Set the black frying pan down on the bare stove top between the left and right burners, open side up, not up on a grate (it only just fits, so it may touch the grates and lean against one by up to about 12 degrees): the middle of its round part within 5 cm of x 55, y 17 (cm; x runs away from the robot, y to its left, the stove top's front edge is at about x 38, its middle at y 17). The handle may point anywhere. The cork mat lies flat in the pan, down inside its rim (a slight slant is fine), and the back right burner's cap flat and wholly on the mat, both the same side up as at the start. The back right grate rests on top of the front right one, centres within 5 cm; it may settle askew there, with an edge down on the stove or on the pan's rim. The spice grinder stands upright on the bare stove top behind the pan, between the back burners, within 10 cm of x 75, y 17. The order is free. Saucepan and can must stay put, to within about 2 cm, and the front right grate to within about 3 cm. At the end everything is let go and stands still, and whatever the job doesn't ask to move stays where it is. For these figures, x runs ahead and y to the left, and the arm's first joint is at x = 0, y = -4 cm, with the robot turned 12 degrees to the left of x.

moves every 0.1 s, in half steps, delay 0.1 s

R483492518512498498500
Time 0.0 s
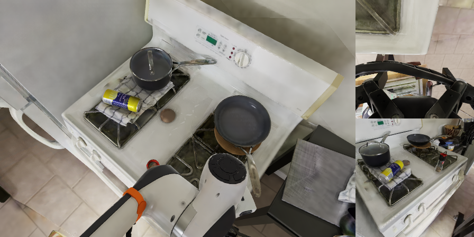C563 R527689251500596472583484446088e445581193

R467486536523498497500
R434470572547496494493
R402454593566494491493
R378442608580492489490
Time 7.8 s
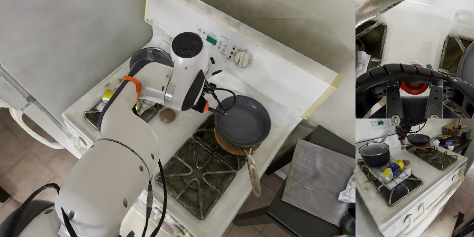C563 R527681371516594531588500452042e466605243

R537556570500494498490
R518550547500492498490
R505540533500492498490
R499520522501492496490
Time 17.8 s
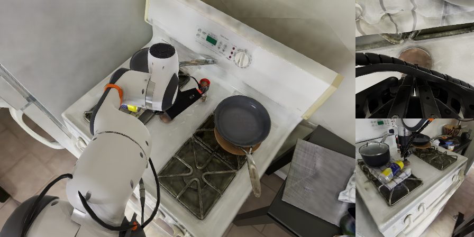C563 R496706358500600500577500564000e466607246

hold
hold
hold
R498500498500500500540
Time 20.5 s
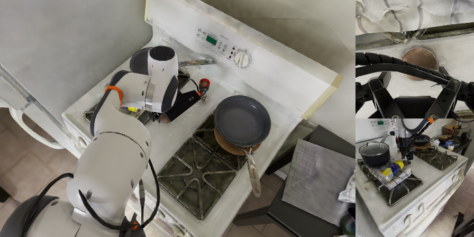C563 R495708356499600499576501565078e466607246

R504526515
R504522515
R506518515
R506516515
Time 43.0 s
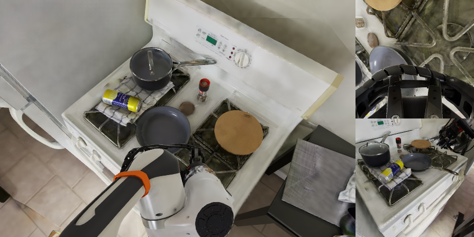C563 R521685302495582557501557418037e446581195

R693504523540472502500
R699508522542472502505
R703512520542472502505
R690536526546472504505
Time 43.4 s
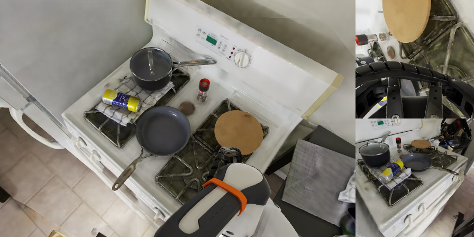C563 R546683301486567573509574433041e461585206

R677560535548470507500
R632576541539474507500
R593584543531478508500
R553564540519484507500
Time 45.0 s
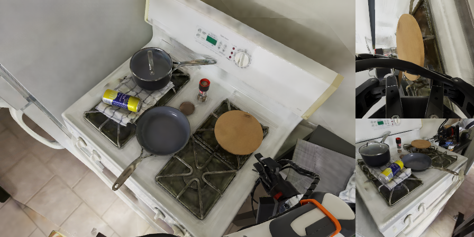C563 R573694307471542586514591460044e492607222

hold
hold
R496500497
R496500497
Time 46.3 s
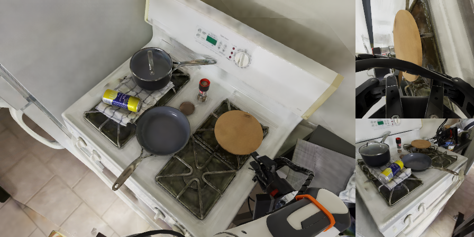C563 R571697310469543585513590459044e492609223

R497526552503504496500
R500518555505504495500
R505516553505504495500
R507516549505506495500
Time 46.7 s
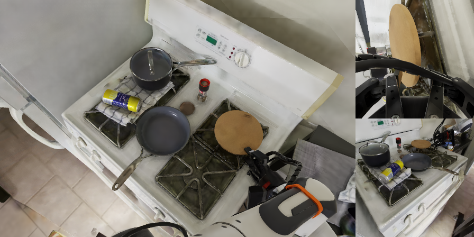C563 R567701315467543584513590459044e492610225

R511514538503506496460
R515512526503506496460
R518508517503506496460
R520506513503508496468
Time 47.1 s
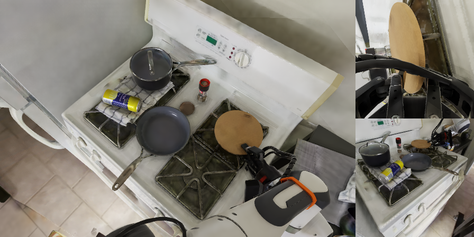C563 R566702320467543584514590459027e492611227

R518506513505508497477
R517508510503506496479
R515514508501506496480
R511516506501504496480
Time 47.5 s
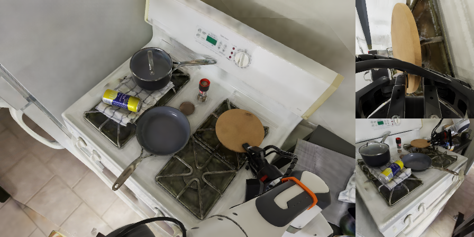C563 R567701321469542585513591460020e492611227

R507516505
R506516501
R504514499
R502514498
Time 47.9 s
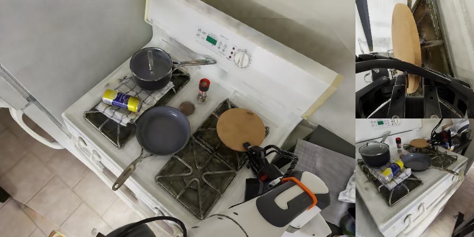C563 R568701321470541586513591461020e492611228

R502498500
R500482500
R500466502
R495450503
R489430507
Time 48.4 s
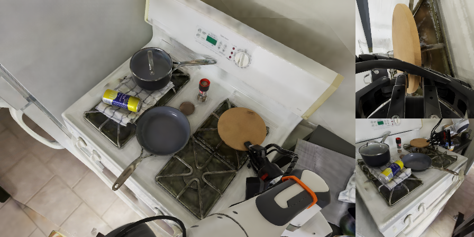C563 R569700322472542586515591461019e492611228

R483412508
R479392507497498506490
R475382503497496506483
R476390497497496506485
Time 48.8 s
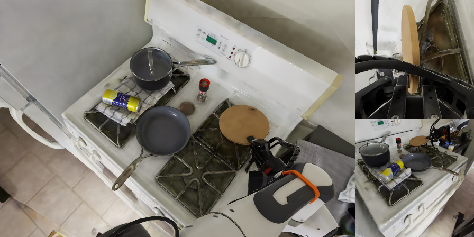C563 R570694325473542587515591461016e490610227

R475404488497496504486
R476432483497496506488
R476450483497496506489
R474462484497494506489
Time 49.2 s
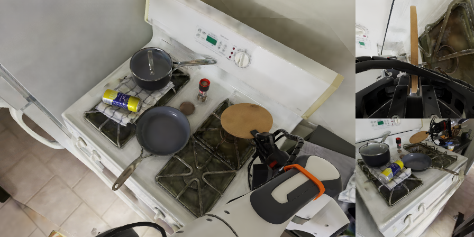C563 R570682326473543587515590460011e488606226

R474466484499494506490
R476464485499496506490
R476464487499496506490
R476464487501496506490
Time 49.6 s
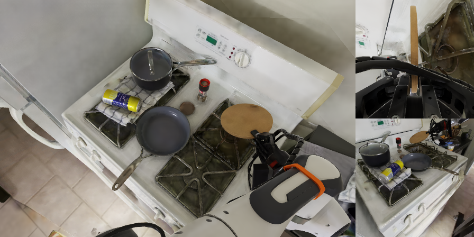C563 R570682326473543586515590459011e487605225

R476470487501496504490
R482484487
R489496490
R495504495
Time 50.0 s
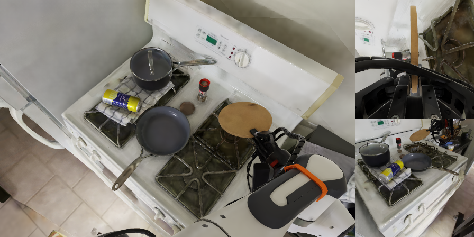C563 R567677325471543586514590460011e485603224

R500506500
R502504502
R504502503
R506500503
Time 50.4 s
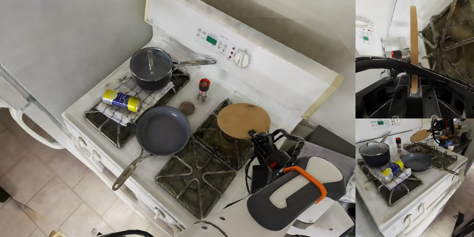C563 R567678324471543586513590459011e485602223

R506500503
R506500503
R506500503
R506500503
R506500503
R479500503502498500490
R453502502
R401502500502494500490
R355500498504492503490
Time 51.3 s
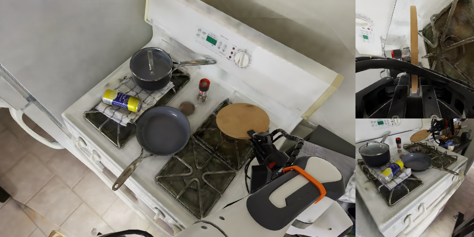C563 R566678324470543585514591460011e485602223

R317496493504492503490
R302492489504496501490
R296492484504498501490
R293492479504500501490
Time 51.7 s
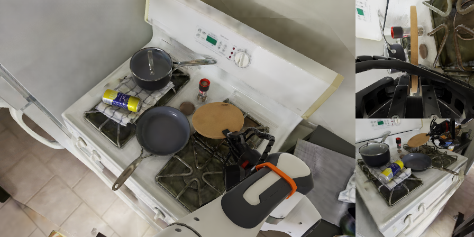C563 R542679326462541583515591462011e475595220

R295494478504500501490
R297496476504500499490
R322508475
R346520477502502498490
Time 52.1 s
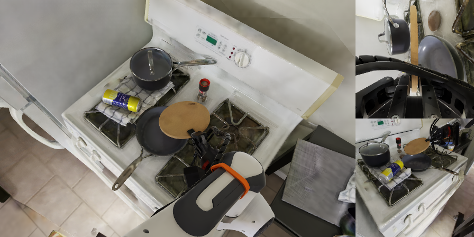C563 R513679325458538582516592465011e462587212

R398546482
R441568488
R475570492498508498514
R492566497496510497500
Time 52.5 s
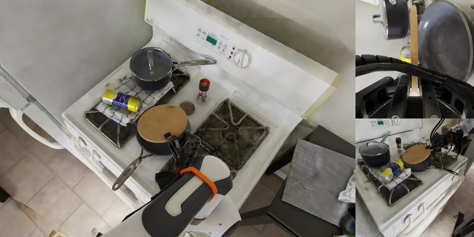C563 R497683324457537582517593467011e456584208

R499548506479518491521
R500536512464524485512
R494528517445526476520
R486520516431524472515
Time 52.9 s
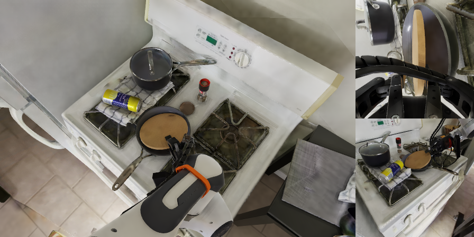C563 R498692324464548580519588456033e456584210

R486518512422516469524
R493516509425512471515
R501514508445512476509
R507520507446510478510
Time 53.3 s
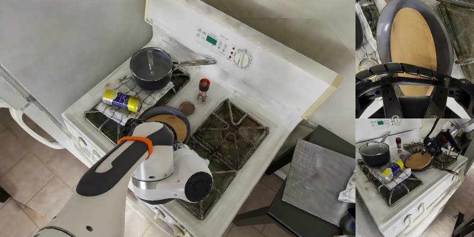C563 R495695325475576560527565429058e450583209

R512518504460510484510
R511522508450508481510
R510514501450506481505
R509506493450506483500
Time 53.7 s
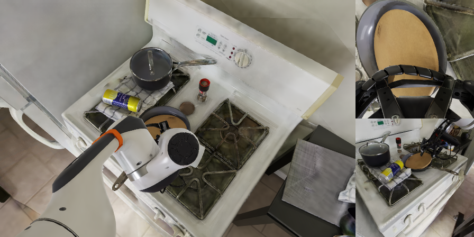C563 R496697324486591540531542415068e450583211

R508496487460506486500
R510492483467506489500
R508494489478504495500
R505498497488504498500
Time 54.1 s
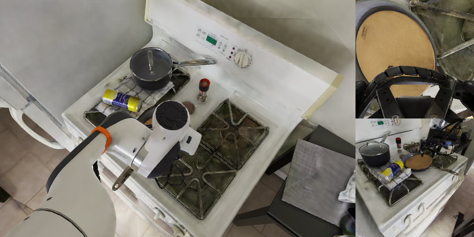C563 R498696321495598517533517407070e451584213

R496508514492504499500
R492518527490502497500
R489526535490502497500
R484532540492502499500
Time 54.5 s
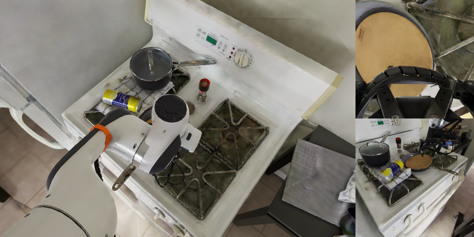C563 R498696321496599513532514406070e451585214

R485536538494502499500
R487540533
R490538529
R492536527
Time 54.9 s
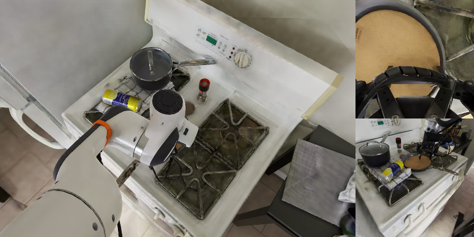C563 R496701325496599510532511406070e453587219

R494526525
R495518520
R496510518
R496506516
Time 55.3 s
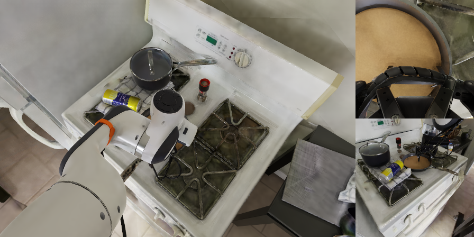C563 R496704326496599509532510406070e454588222

R496504516
R496504516
R494504513
R497504510
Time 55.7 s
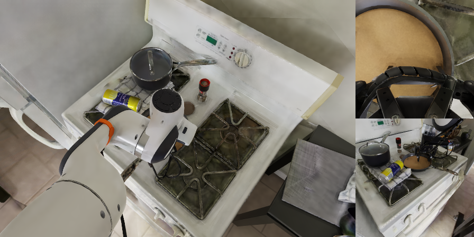C563 R496704327496599509532510406070e455588222

R499504506
hold
hold
hold
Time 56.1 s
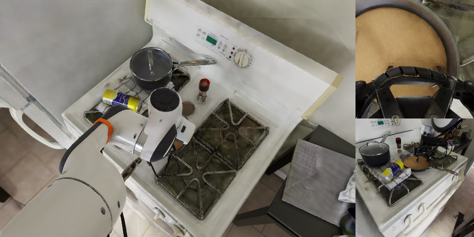C563 R495705328497599510532510406070e455588223

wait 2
R504478503
R507458507
R520438531498488500500
R528424548494478499500
R542442576492456499505
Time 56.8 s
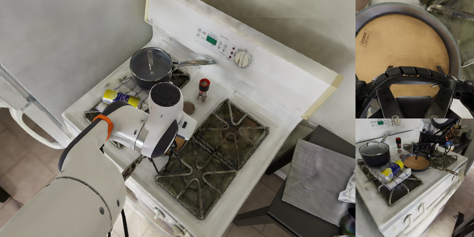C563 R497701330498599511532511406070e455588223

R555470600488440496505
R561500613488432496507
R562518620486430498500
R561524615486432500505
